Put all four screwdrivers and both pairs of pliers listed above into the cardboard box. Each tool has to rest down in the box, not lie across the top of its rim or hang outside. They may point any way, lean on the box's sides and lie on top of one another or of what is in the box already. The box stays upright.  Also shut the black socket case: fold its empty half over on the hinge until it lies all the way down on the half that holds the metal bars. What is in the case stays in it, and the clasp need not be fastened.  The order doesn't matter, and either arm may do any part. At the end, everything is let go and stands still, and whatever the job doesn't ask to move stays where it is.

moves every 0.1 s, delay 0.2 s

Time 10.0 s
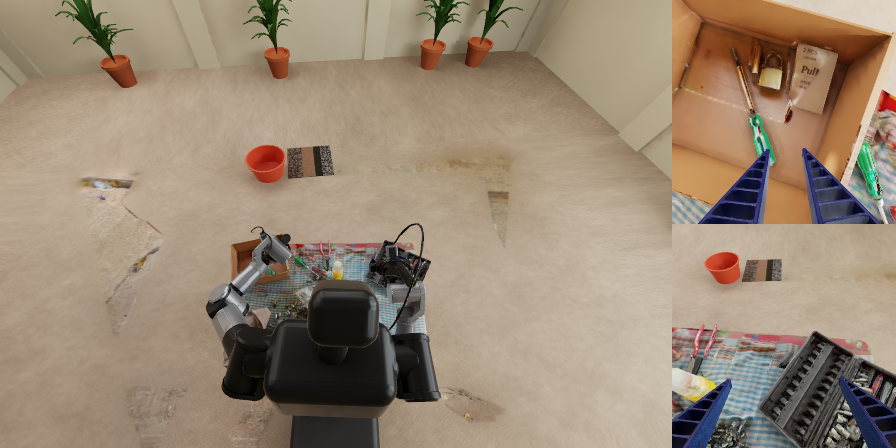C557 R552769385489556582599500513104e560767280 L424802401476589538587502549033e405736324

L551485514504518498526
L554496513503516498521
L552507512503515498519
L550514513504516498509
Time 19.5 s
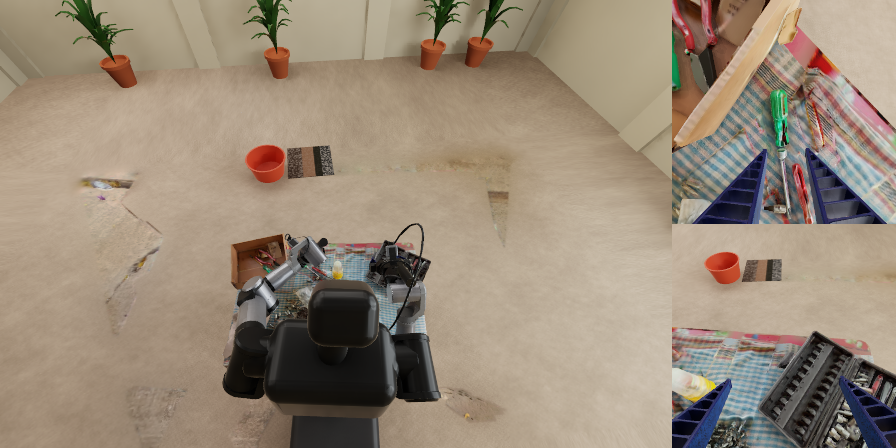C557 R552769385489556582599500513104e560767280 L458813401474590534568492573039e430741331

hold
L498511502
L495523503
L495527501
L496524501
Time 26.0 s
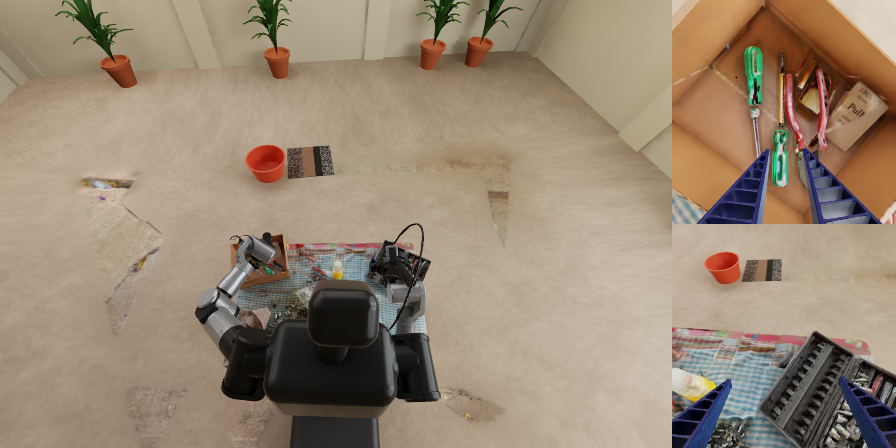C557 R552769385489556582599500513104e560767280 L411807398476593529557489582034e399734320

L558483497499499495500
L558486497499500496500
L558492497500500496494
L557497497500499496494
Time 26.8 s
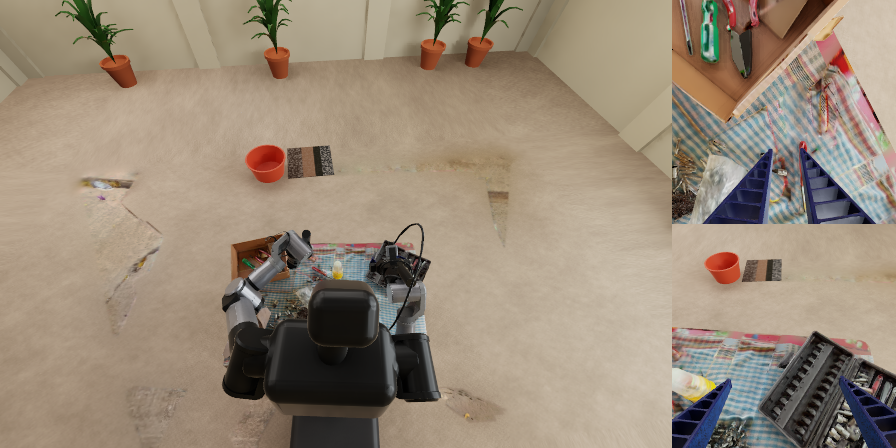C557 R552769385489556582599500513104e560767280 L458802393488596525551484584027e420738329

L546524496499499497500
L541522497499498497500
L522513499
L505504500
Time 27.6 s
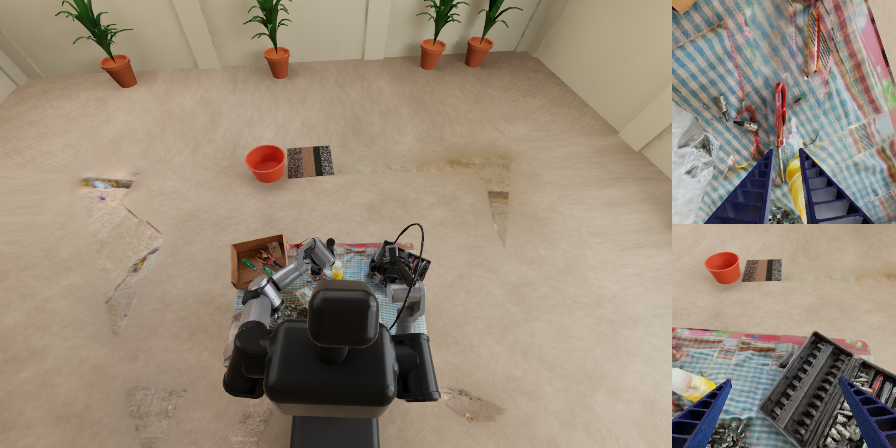C557 R552769385489556582599500513104e560767280 L480813390493597523548483586027e435741331

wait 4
L498512501500501500500
L497524501500502500500
L497528499
L499525499
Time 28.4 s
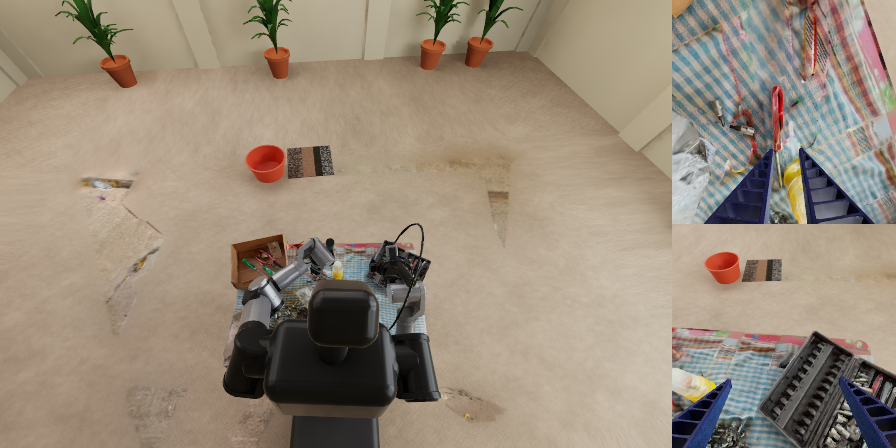C557 R552769385489556582599500513104e560767280 L479817391493597524549482585027e436741331

L499521501
L499521500
L499514500
L500509499
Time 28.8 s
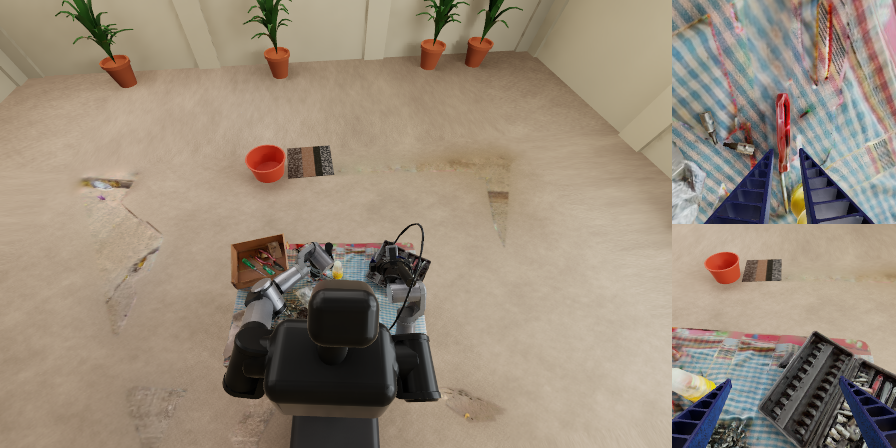C557 R552769385489556582599500513104e560767280 L479826392493597524550483585027e438743329

L500505500500501500489
L501503499500501500489
L501502499500500500478e497497502
L501501499500500500484e497497502
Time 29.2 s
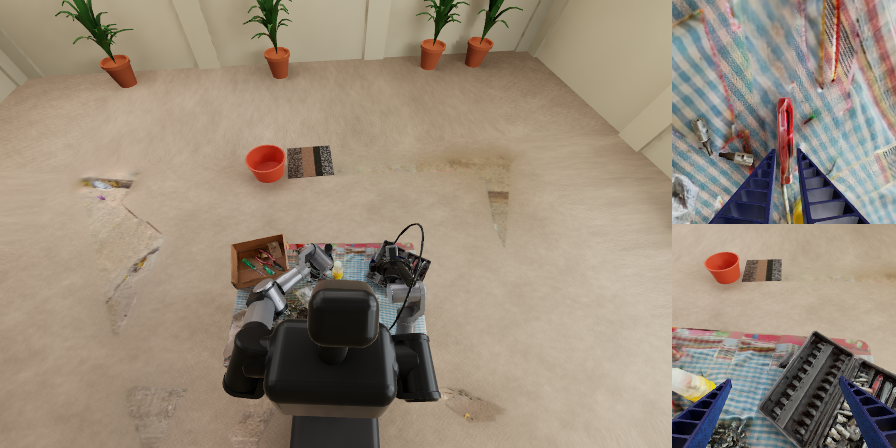C557 R552769385489556582599500513104e560767280 L478828392493597524550483585017e439744329

L500501499500501500488
L500501499500500500488
L500500499500500500488
L499491497
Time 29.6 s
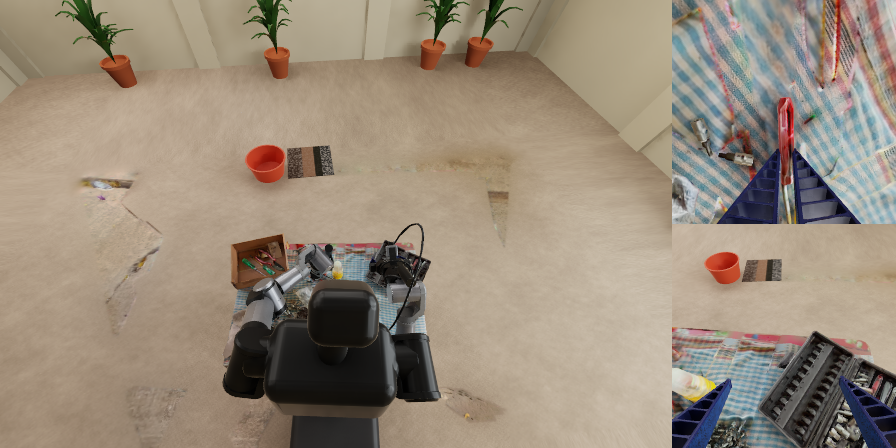C557 R552769385489556582599500513104e560767280 L479828392493597524550483585013e438743330

L498481496
L500468498
L502459499
L503472502
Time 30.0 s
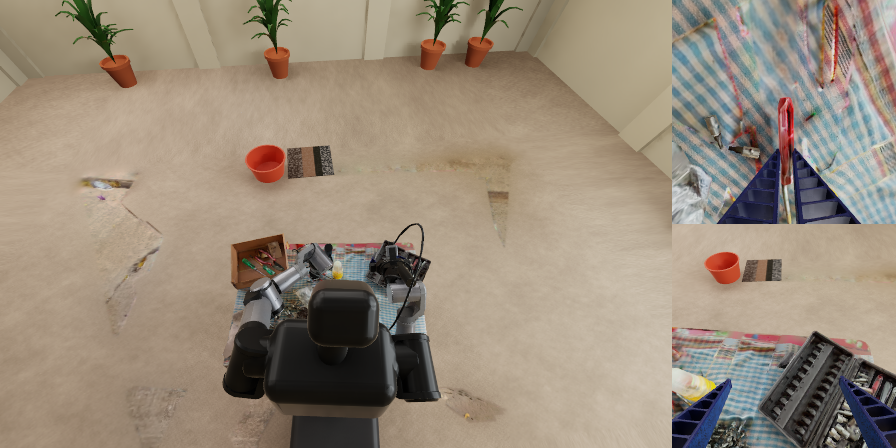C557 R552769385489556582599500513104e560767280 L477822390492597523550484585013e435742330

L502490502
hold
hold
L483486500500497500490
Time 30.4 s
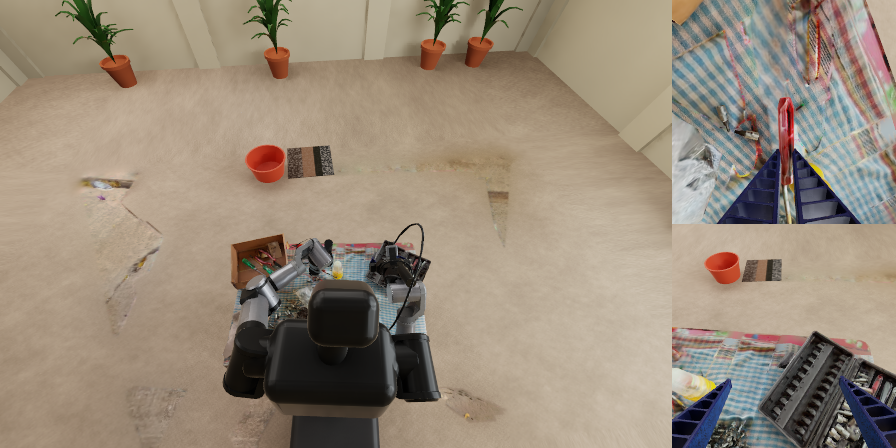C557 R552769385489556582599500513104e560767280 L478814391493597524550483585013e430740331

L466473500500495500490
L457467503501494500490
L460468501500494499490
L457472502500493499490
L454477503501493499490
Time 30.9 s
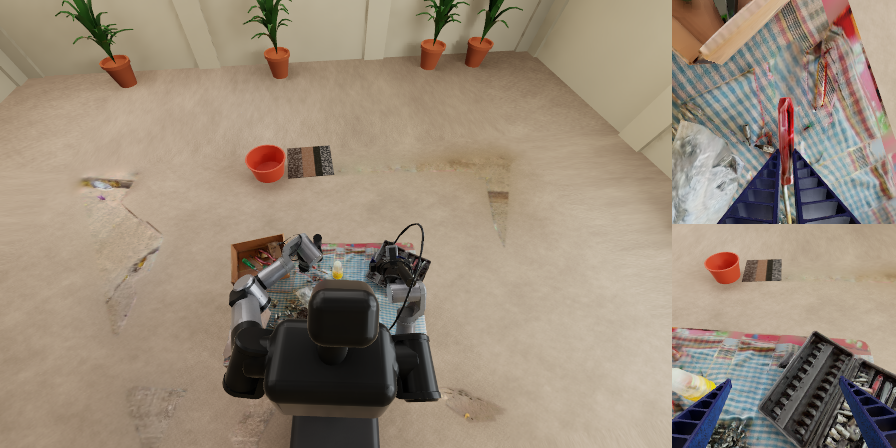C557 R552769385489556582599500513104e560767280 L462803391491597523543483589013e420736331

L451484501501492500490e466484492
L450488501500490500490e468482491
L448494501500490500490
L448498501500490500490
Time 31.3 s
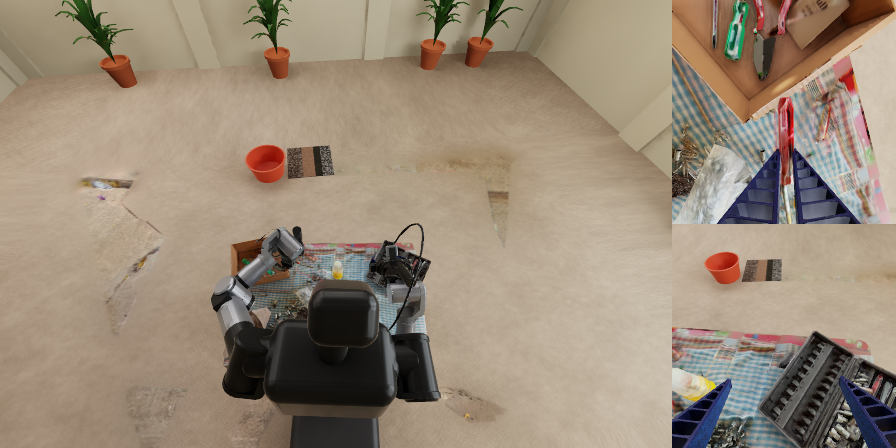C557 R552769385489556582599500513104e560767280 L442795393489597522532483593013e407731328

L447502501500490500490
L448503501500489500490
L449511501500490500490
L451518501500492500490
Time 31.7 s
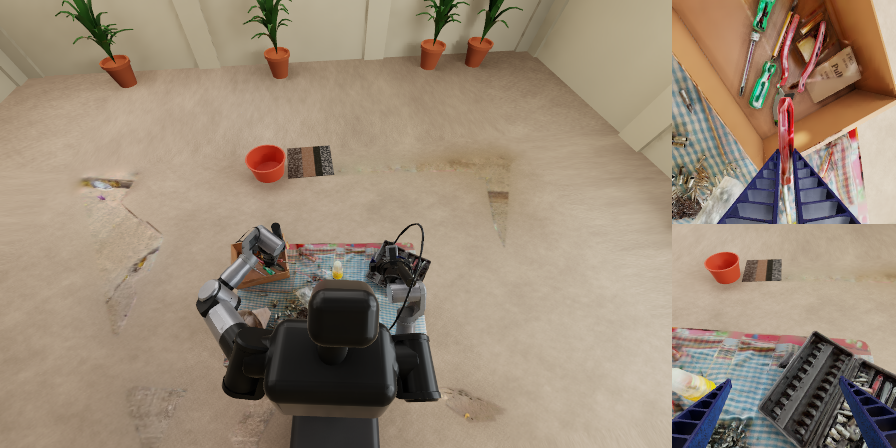C557 R552769385489556582599500513104e560767280 L420796394486597520518483597013e398728323

L460532499500495500490
L468541500
L476543499
L479540498
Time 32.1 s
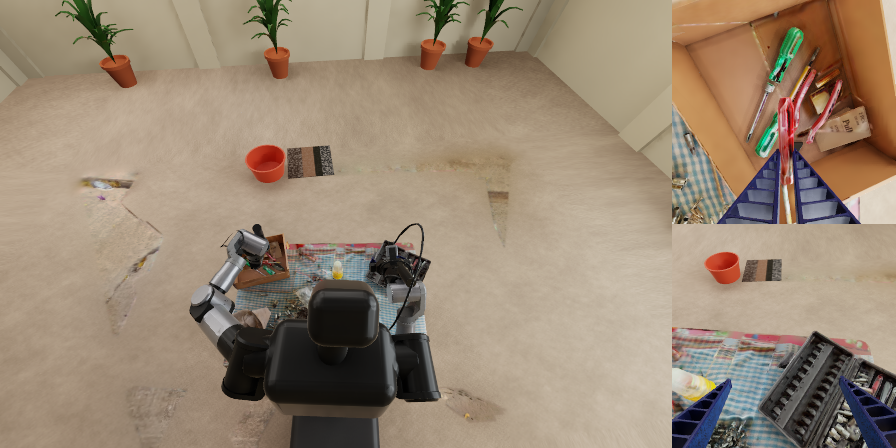C557 R552769385489556582599500513104e560767280 L404807395485597520512482598013e395730320

L485530499
L489522498
L494511500500500500514
L498504500500500500514
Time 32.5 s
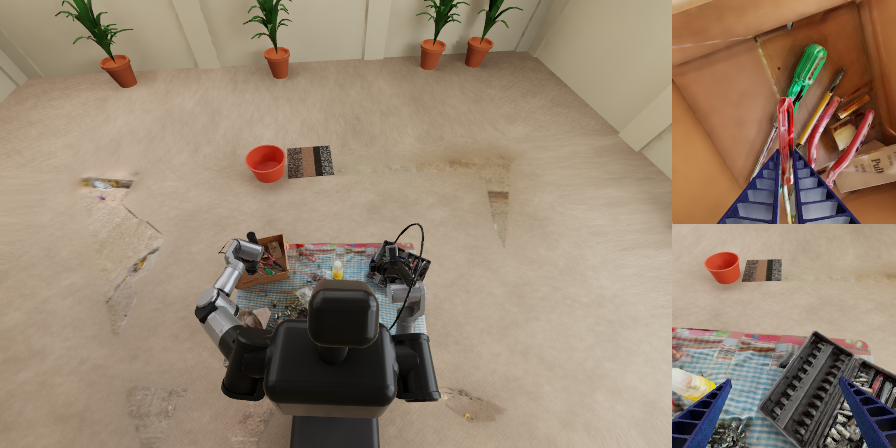C557 R552769385489556582599500513104e560767280 L397820395484597519511482598013e398733319

L500500501500500500512
hold
hold
hold
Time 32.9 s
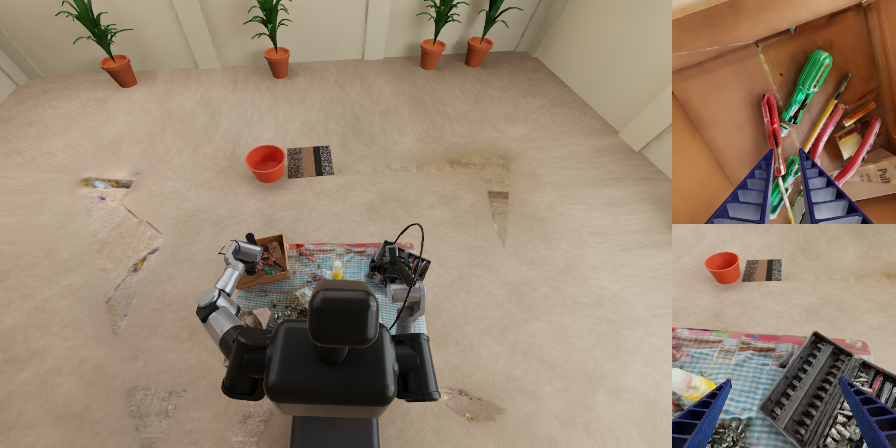C557 R552769385489556582599500513104e560767280 L397821395484597519511483598026e398734319

hold
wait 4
L503484497
L506467494499499500500
L513457488498496500500
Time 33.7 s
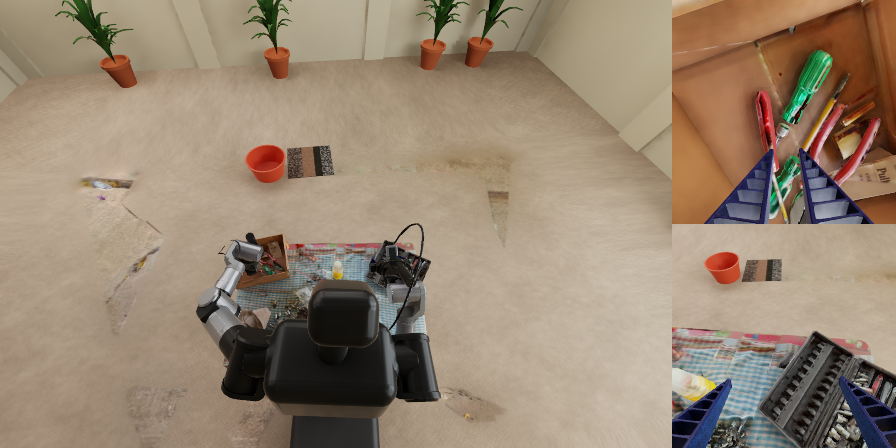C557 R552769385489556582599500513104e560767280 L397819394484597518511483598026e397733319

L522456481497493500500
L528458477497493500500
L530461474497493500500
L534470470497494500500
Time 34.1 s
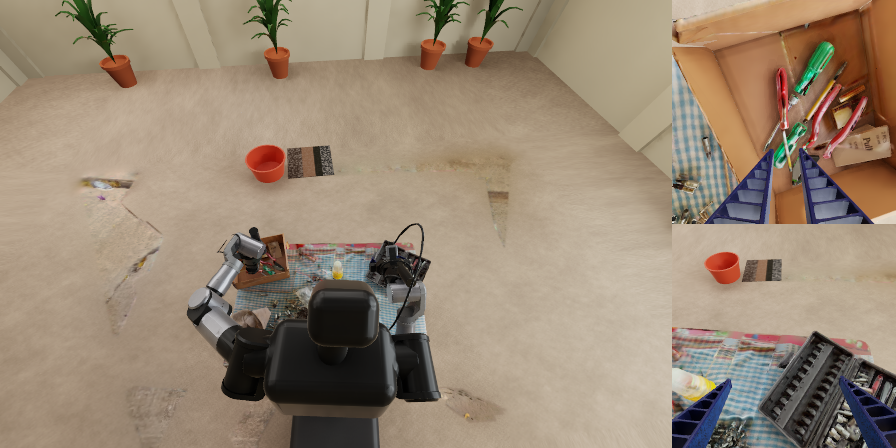C557 R552769385489556582599500513104e560767280 L406800385482598511499488599026e392728317

L536477468497494501500
L538486465496494501500e498492503
L541492464497494500500e500492505
L538497463497495501500
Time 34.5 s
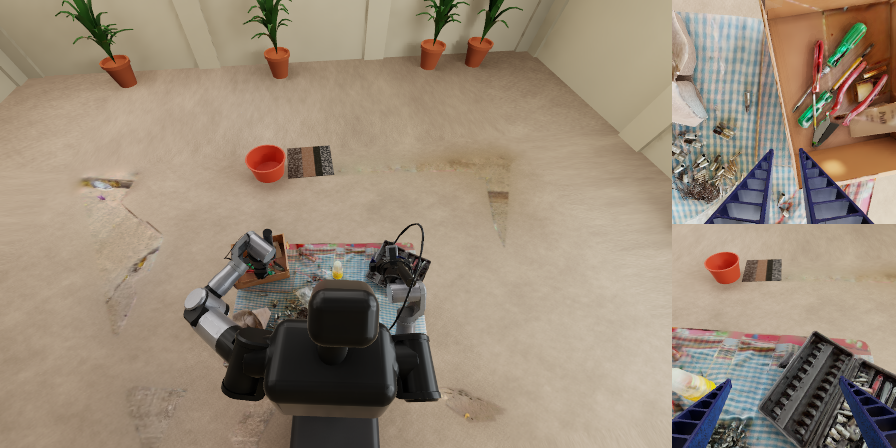C557 R552769385489556582599500513104e560767280 L420792372482598505489493599026e392727317

L540499462496495500500
L541501462496495500500
L540501463497495501500e511499512
L540504462497495501500e512497515
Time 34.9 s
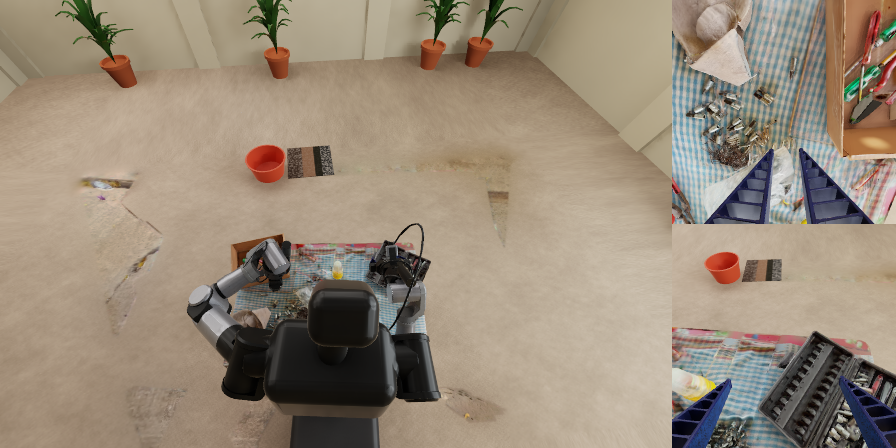C557 R552769385489556582599500513104e560767280 L437792354481598497478499597026e395728321

L539507464497496500500
L539511463497496500500
L538513463497495500500e523510513
L538516463496495500500
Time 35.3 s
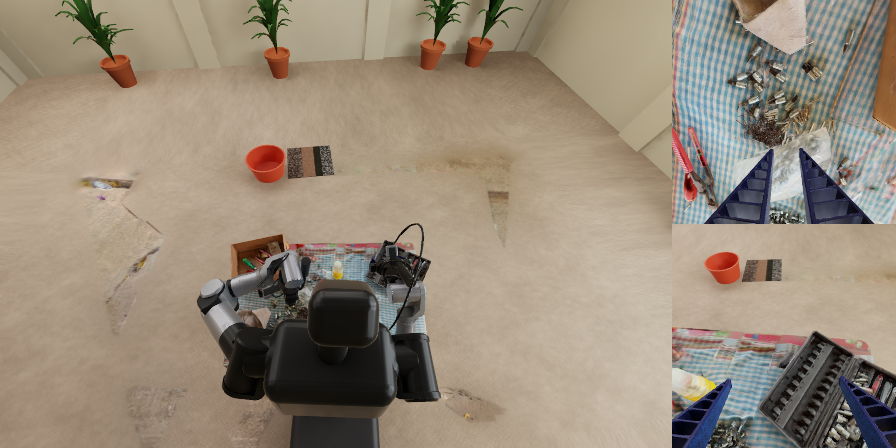C557 R552769385489556582599500513104e560767280 L451795341481598492470502595026e402731325

L538517464496495500500
L537518465497494501500e530513509
L536519465497494501500e530508510
L536518465496495501500
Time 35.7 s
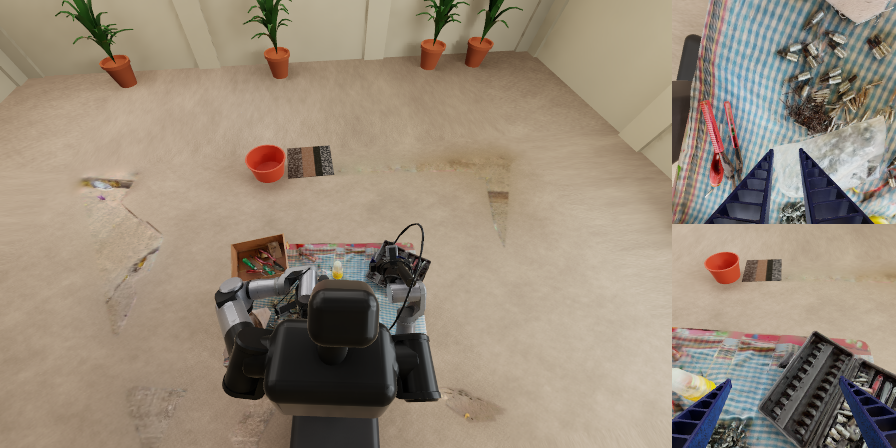C557 R552769385489556582599500513104e560767280 L467802325482597485461507592026e414737327

L536519465496494500500
L533517468497494500500
L530516470497495501500e529504505
L517509483499497500500e517495508
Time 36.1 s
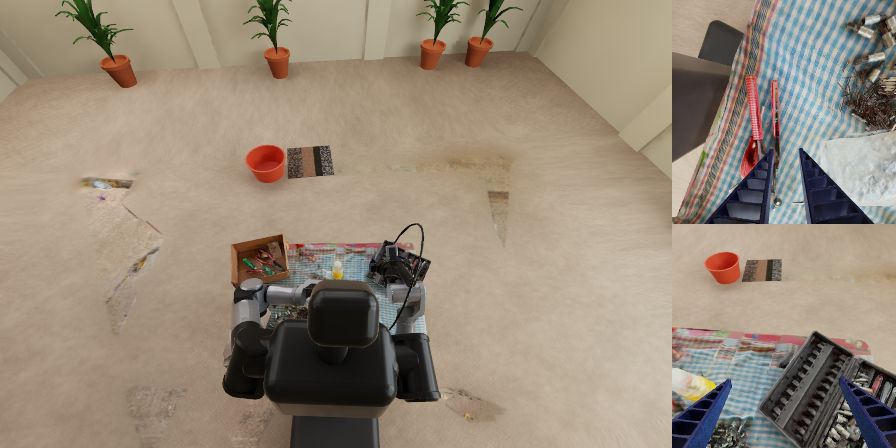C557 R552769385489556582599500513104e560767280 L482809310483596478453511587026e426742329

L502503498
L499500502
L500500501
hold
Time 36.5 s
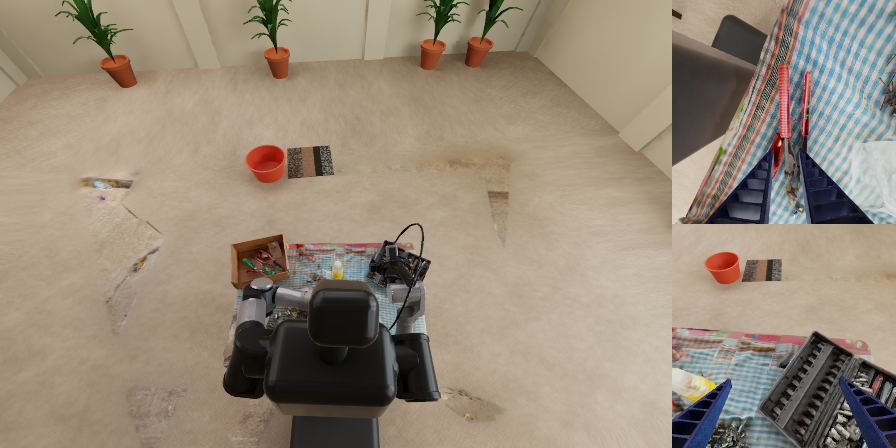C557 R552769385489556582599500513104e560767280 L486811305483596477451512586026e431743329

hold
L498512496
L497523492
L495526490499499501500e498501499
L496524493e500498501
L495521497
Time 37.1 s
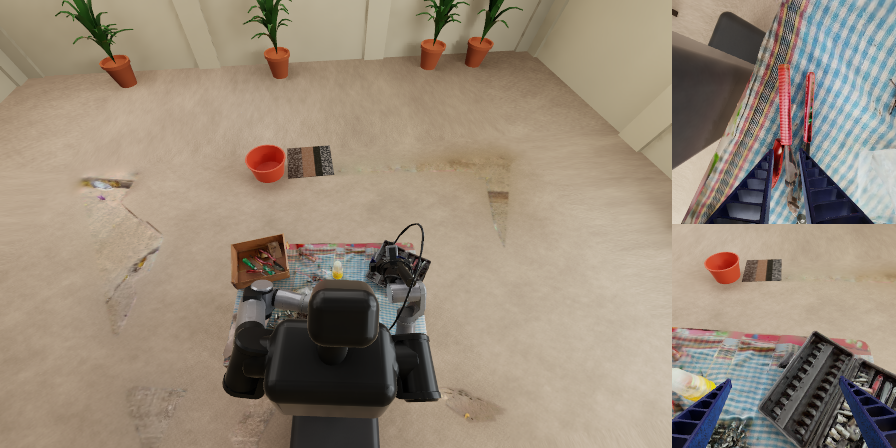C557 R552769385489556582599500513104e560767280 L486818303484596477450513586026e430744328

L496520498
L498514498
L499508498
L500503499500500500474
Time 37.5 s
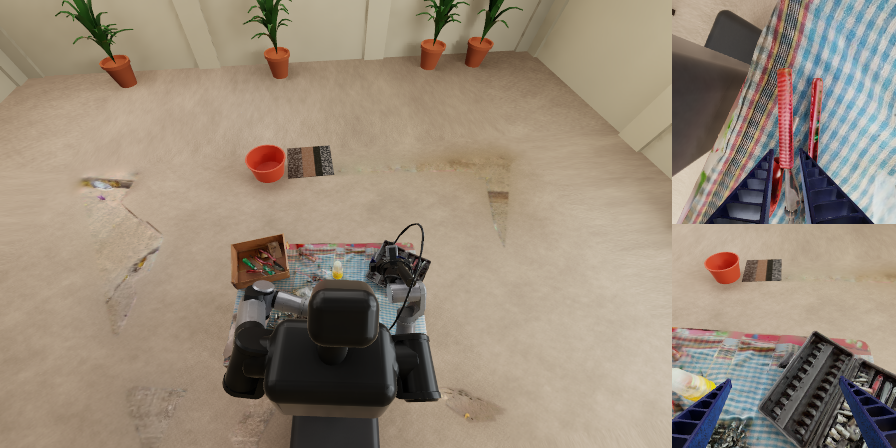C557 R552769385489556582599500513104e560767280 L484826302483596477450512586026e430745327

L500501499500500500474
L501501500500500500486
L500501500500500500486
L500501500500500500486
